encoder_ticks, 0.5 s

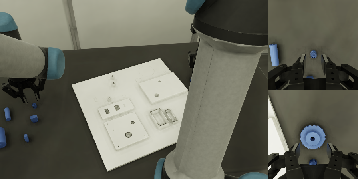R joints -206 -74 115 -131 -90 -26, 518 -354 66, -1 0 -100, -1 -100 0, 50. L joints -194 -76 121 -135 -90 -29, 501 261 52, 0 0 -100, 26 -97 0, 29. Camera -127 22 700, 68 -13 -72, -17 -98 1
-296,1206,3359,558,1024,1755,50,-161,1186,3421,514,1026,1716,29

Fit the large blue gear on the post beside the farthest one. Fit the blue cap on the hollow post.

-290,1233,3358,530,1025,1761,50,-161,1186,3421,514,1026,1716,29
